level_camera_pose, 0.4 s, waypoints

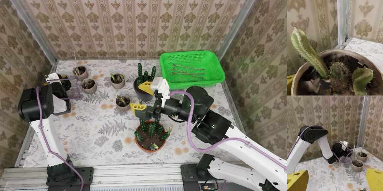R -12 445 280, -93 4 37, 37 0 93, 69. L -514 772 591, -54 14 83, 84 3 54, 82. Camera 840, 1 84 54, 100 -2 0
R497611320407504537537500593069 L371693398446514583584503554082

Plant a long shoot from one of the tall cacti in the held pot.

R497611320407505537537500593070 L368696400441510580580500559071
